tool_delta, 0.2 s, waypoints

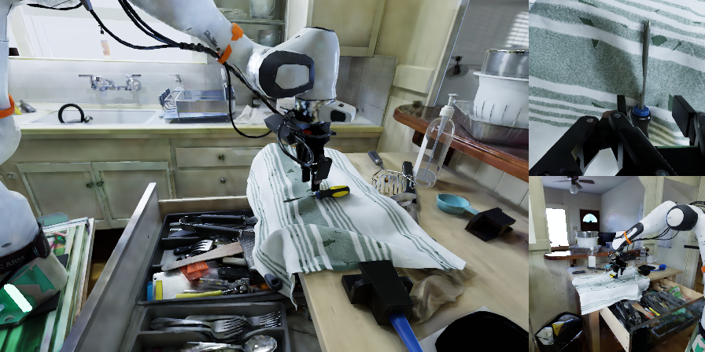R 131 314 586, 7 100 1, -33 1 95, 48. Camera 370, 2 45 89, 100 -4 0

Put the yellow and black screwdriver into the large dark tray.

R494501497498499501499
